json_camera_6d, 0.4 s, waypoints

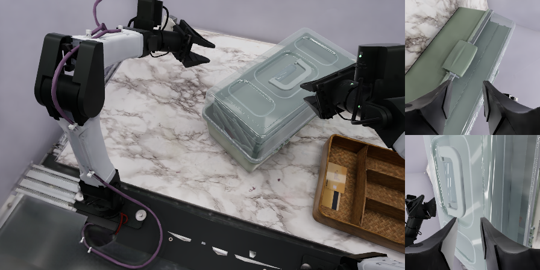R 255 -105 618, -4 -37 93, 41 84 35, 29. L 11 -249 776, 83 -10 55, 33 -71 -62, 39. Camera 714, -1 -52 -85
{"right": {"position": [0.255, -0.105, 0.618], "rotation": [0.913, -0.391, -0.116, 0.406, 0.845, 0.349], "gripper": 0.029}, "left": {"position": [0.011, -0.249, 0.776], "rotation": [-0.452, -0.699, 0.554, 0.330, -0.708, -0.624], "gripper": 0.039}}

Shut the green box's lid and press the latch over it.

{"right": {"position": [0.252, -0.113, 0.587], "rotation": [0.919, -0.378, -0.112, 0.387, 0.812, 0.436], "gripper": 0.030}, "left": {"position": [0.011, -0.245, 0.782], "rotation": [-0.454, -0.691, 0.562, 0.332, -0.717, -0.613], "gripper": 0.040}}
